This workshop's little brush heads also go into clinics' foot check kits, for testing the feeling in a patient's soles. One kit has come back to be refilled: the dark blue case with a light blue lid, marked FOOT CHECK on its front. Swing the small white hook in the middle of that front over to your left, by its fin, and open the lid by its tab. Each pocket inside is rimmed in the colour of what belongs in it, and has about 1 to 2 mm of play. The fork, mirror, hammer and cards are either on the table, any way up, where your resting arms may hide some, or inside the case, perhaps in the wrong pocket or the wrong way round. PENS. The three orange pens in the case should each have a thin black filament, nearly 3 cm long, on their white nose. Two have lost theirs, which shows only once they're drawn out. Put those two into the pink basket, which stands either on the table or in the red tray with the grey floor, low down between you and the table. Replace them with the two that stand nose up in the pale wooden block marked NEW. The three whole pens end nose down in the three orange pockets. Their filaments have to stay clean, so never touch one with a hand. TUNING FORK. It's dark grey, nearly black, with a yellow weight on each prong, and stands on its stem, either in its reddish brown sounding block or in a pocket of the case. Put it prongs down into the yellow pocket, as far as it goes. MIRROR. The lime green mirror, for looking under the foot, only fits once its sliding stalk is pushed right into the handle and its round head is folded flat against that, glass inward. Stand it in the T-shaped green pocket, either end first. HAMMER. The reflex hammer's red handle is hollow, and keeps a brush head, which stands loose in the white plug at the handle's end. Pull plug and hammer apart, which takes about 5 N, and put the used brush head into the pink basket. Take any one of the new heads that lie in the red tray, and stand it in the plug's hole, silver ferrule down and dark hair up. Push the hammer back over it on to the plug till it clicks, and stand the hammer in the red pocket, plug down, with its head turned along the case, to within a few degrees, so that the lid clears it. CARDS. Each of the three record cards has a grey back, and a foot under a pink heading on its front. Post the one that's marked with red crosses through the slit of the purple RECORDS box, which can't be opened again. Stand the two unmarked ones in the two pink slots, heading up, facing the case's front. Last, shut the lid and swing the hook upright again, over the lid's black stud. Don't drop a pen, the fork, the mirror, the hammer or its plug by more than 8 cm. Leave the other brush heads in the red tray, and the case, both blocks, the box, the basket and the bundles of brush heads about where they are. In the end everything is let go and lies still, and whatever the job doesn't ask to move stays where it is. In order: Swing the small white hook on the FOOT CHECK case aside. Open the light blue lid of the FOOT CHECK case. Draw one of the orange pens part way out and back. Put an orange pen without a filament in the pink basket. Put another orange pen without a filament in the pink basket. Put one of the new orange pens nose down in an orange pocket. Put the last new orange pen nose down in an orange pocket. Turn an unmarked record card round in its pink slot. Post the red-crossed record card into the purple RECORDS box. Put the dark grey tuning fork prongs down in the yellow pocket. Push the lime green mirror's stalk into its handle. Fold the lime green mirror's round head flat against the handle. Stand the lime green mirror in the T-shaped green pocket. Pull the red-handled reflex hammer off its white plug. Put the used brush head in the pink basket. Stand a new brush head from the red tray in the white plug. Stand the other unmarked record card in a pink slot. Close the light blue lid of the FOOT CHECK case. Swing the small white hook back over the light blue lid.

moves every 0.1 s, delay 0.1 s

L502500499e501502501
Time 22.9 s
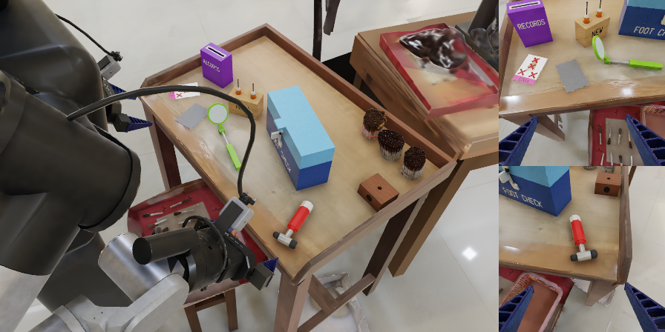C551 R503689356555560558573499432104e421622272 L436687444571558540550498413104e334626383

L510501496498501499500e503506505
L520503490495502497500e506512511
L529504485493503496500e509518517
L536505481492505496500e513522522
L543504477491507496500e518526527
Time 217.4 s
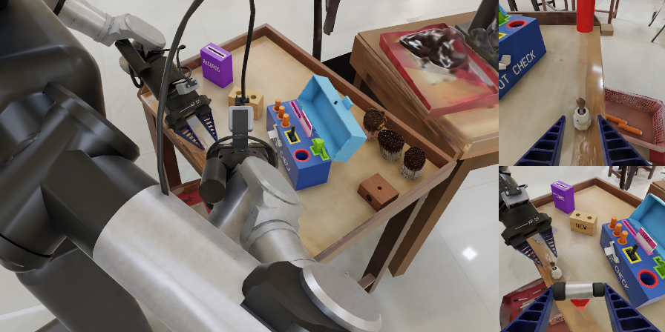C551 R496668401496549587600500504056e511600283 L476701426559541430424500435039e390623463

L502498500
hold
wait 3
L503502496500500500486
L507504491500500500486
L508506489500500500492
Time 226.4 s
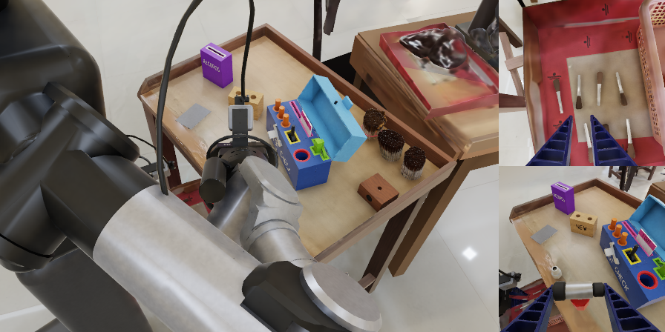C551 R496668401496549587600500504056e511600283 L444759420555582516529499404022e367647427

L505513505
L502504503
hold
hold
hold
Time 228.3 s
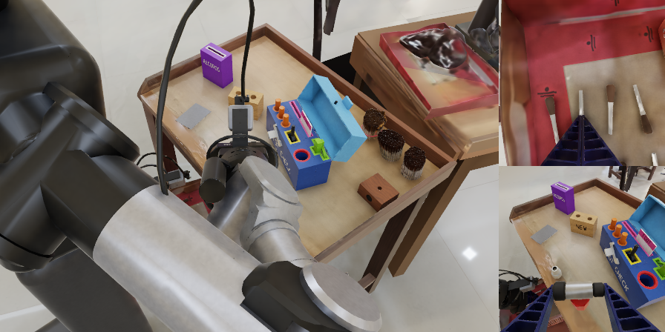C551 R496668401496549587600500504056e511600283 L450769423555582516527500404003e381652420

hold
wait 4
L500495500
L501490500
L503477498498498498498
L503468495497497497498
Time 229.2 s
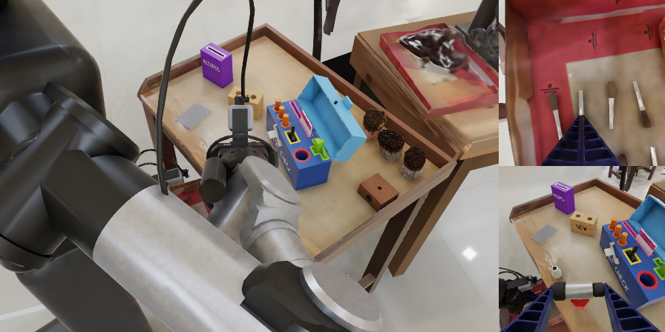C551 R496668401496549587600500504056e511600283 L449765423555582516528500404003e376650423

L498458488487487494498
L497451481478477491498
L500451486475474491498
L505454489474474491498
L510456495474474491498
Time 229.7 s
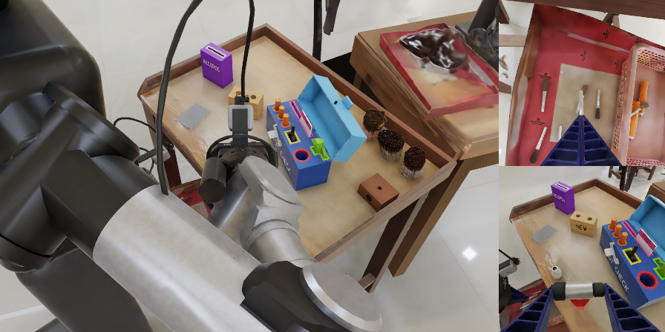C551 R496668401496549587600500504056e511600283 L448744417560579508558463427003e360644430

L510458495474474492498
L512459499474475493498
L513461499473476494498
L515462502473476495498
L516463501472476495498
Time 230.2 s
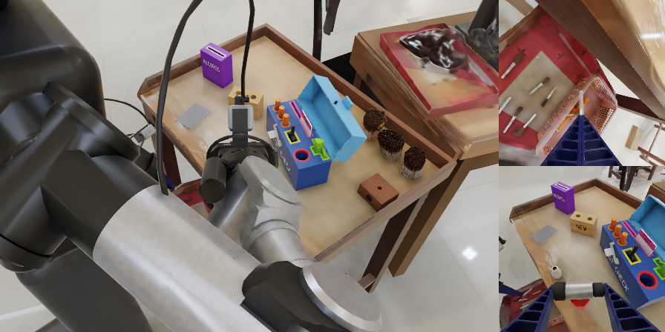C551 R496668401496549587600500504056e511600283 L452724415567574498574433487003e350638432

L517463503472477496498
L517465504472478497498
L517465505472478497498
L516466505471478498498
L518468507470479499498
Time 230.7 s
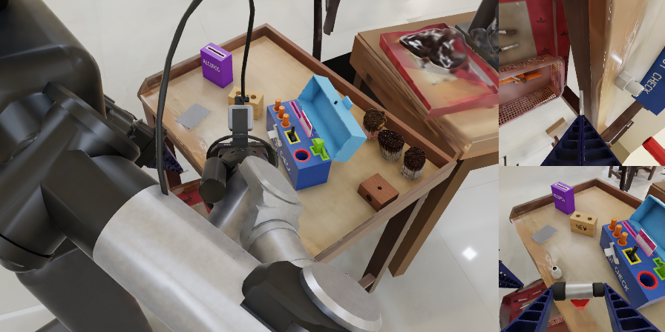C551 R496668401496549587600500504056e511600283 L460707415573567489562442553003e348635434

L521469509470479499498
L526471511471480500498
L529472512470480501498
L531477515473483501498
L531484517476486501498
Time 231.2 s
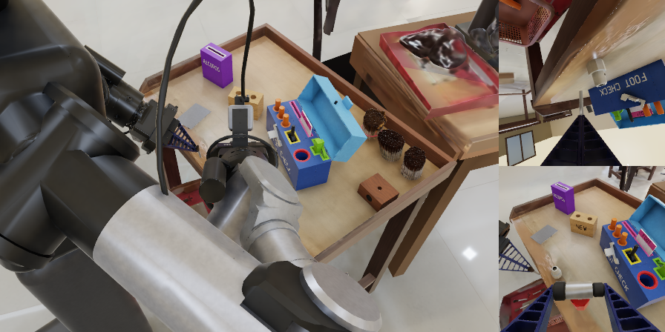C551 R496668401496549587600500504056e511600283 L472694420578560480535486593003e351636436

L522496514486491501498
L514505510494495500498
L506505504497498500498
L503501502
hold
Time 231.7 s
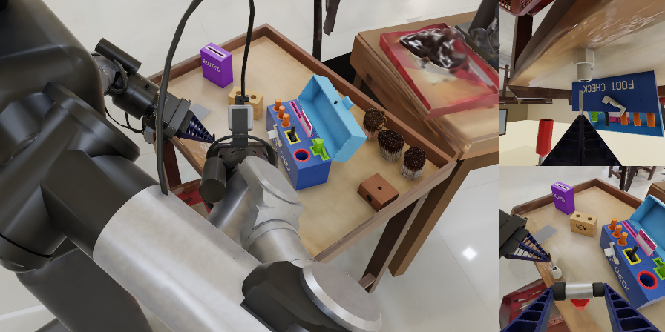C551 R496668401496549587600500504056e511600283 L478694423579557478526501597003e357638438

hold
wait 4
L499503503502500501498
L498507505503500502498
L499505503
hold
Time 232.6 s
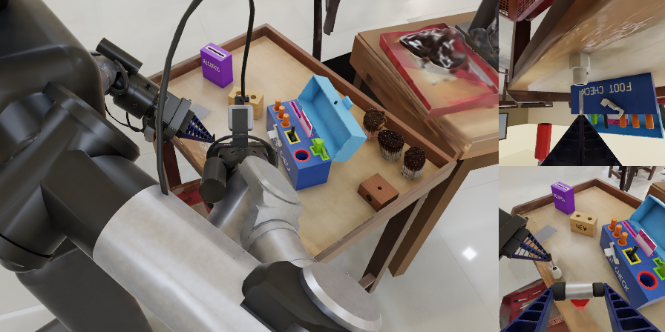C551 R496668401496549587600500504056e511600283 L477696425578559480526498596003e357638438

hold
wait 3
L500503499500499500498
L500506499499498501498
L499507499
L500507500
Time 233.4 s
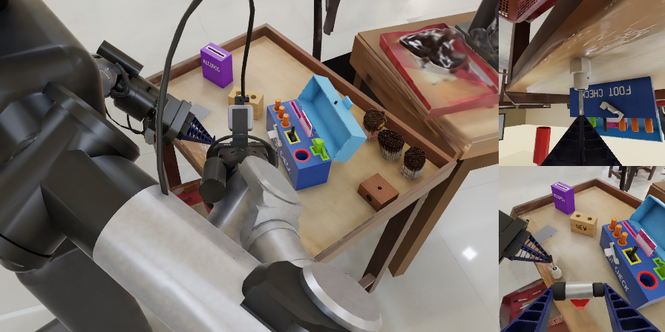C551 R496668401496549587600500504056e511600283 L478697425578560481525499597002e357639437

L500505500
L500502499
hold
hold
L499506499
L498513499
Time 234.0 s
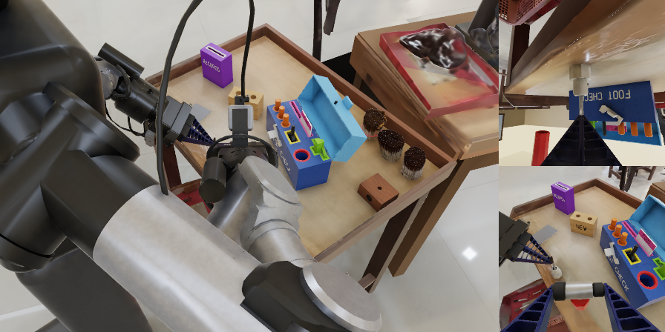C551 R496668401496549587600500504056e511600283 L478699425578559481525499597002e358640437

L499514499
L500510500
L501504500
hold
hold
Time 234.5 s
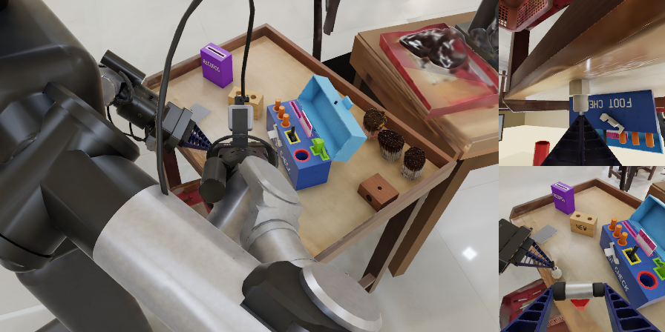C551 R496668401496549587600500504056e511600283 L478703425578560481525499597002e359640437

hold
L500500499500500499520
L500500500500500500520
L500501500500500500514
hold
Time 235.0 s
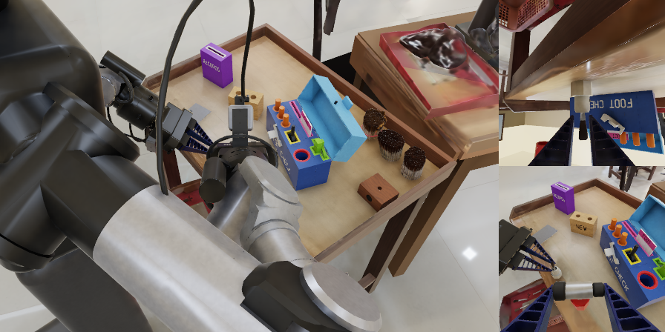C551 R496668401496549587600500504056e511600283 L478703425578560481525499597021e359640437

hold
hold
hold
L490491502
L480482505
L473476507
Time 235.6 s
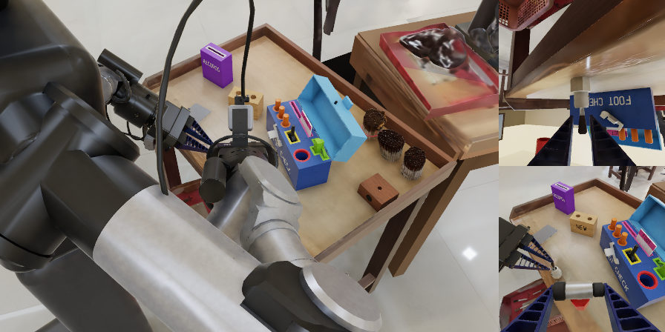C551 R496668401496549587600500504056e511600283 L474700426578559481525499597021e355637438

L472473507
L476476506
L482480504
L490489502
L497496501
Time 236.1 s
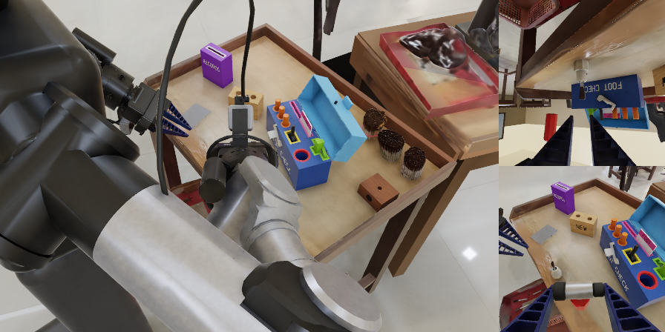C551 R496668401496549587600500504056e511600283 L463690428578559481525499597021e345628441

hold
hold
hold
R493500511498500500490
R485501522497500500490
R475498533497498500490
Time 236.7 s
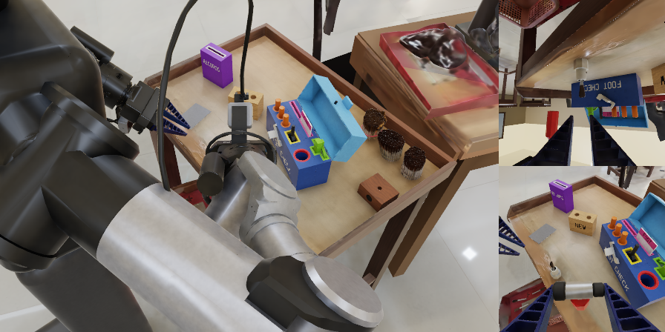C551 R493668405497551586600500503056e513602289 L463690428578559481525499597021e344627441

R474499536496497500490
R473498538497497500490
R475500537496498499490
R478502532496498499490
R482503528498498500490
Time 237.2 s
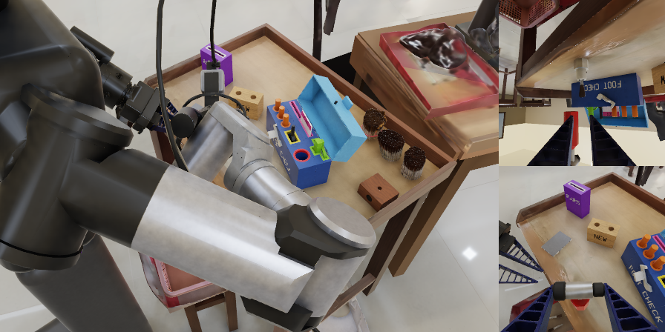C551 R480668423494557582600500507056e517611309 L463690428578559481525499597021e344627441

R491509515
R498513505
R501510500
R499505499
hold
